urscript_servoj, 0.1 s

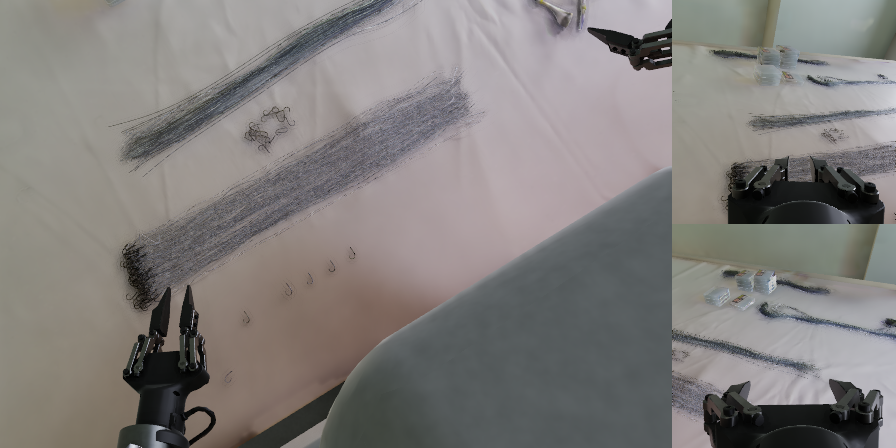R joints 84 -74 -85 117 3 -30 -79, 299 -454 226, 76 29 -58, 37 -93 1, 89. L joints 85 -22 16 -121 -44 -17 -22, 288 129 108, 76 -49 -42, -44 -87 22, 25. Camera 116 17 1091, 15 -9 -98, -52 -85 0
servoj([1.4624, -1.2927, -1.4830, 2.0466, 0.0599, -0.5314, -1.3736]) # right
rq_move(0) # right
servoj([1.4878, -0.3845, 0.2848, -2.1160, -0.7600, -0.2932, -0.3888]) # left
rq_move(182) # left

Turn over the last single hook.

servoj([1.6596, -0.2803, 0.1595, -2.1026, -0.6133, -0.3290, -0.2917]) # left
